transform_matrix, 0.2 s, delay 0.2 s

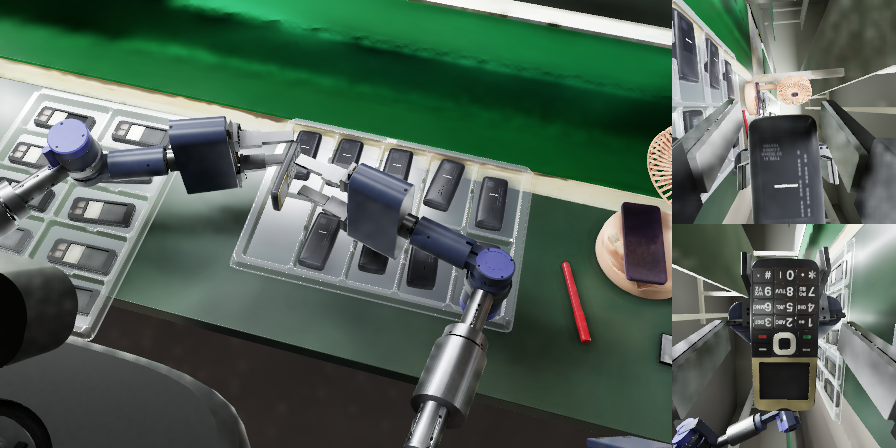R 533 -7 162, 25 97 0, 1 0 -100, 66. L 581 40 161, 38 -92 2, -8 -1 100, 49. Camera -110 -233 1040, 54 15 -83, 27 -96 0
right matrix: 0.967 0.009 0.255 0.533 -0.255 -0.004 0.967 -0.007 0.010 -1.000 -0.002 0.162; gripper: 0.066
left matrix: 0.921 -0.083 0.381 0.581 0.382 -0.008 -0.924 0.040 0.079 0.997 0.024 0.161; gripper: 0.049

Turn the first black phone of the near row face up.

right matrix: 0.967 0.007 0.254 0.532 -0.254 -0.002 0.967 0.011 0.007 -1.000 -0.001 0.160; gripper: 0.060
left matrix: 0.921 -0.081 0.381 0.581 0.382 -0.008 -0.924 0.040 0.078 0.997 0.024 0.161; gripper: 0.038
